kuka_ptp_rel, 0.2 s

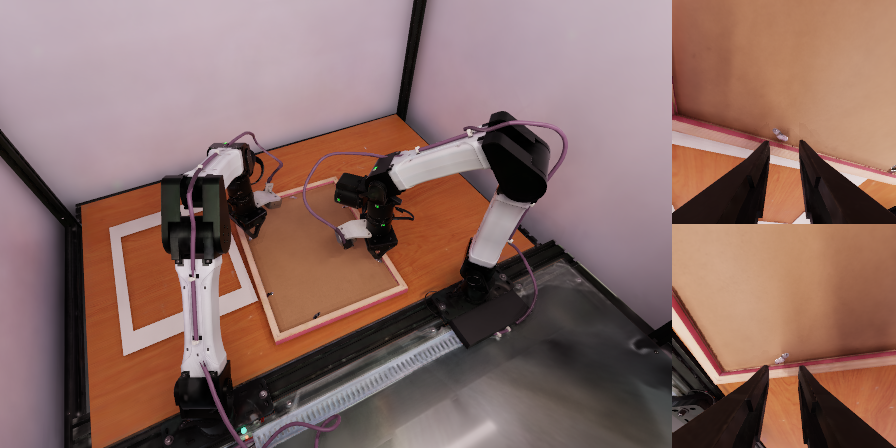R joints 40 90 53 -53 1 -36, 191 -147 52, -1 -2 -100, 97 -25 -1, 28. L joints -25 133 111 -69 0 46, 398 114 42, -3 2 -100, -95 -32 3, 28. Camera -250 178 782, 59 -29 -76, -44 -90 0

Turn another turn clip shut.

R: PTP_REL {A1 -0.04, A2 0.04, A3 0.06, A4 -0.04, A5 0.00, A6 -0.06}
R: GRIP(28.4)
L: PTP_REL {A1 0.00, A2 -0.05, A3 -0.05, A4 0.00, A5 0.00, A6 0.01}
L: GRIP(28.8)
